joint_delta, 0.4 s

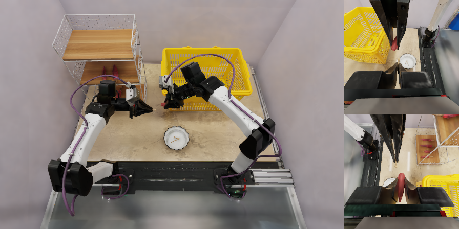R joints 39 97 98 -47 -43 -37, 267 41 269, -5 85 -53, 100 6 0, 18. L joints -9 66 57 -29 70 36, 245 112 264, 13 -97 -21, -99 -13 1, 4. Camera -162 17 957, 48 -1 -88, 0 -100 1

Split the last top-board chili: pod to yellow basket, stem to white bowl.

R403584659384457443498 L340495405610281417498
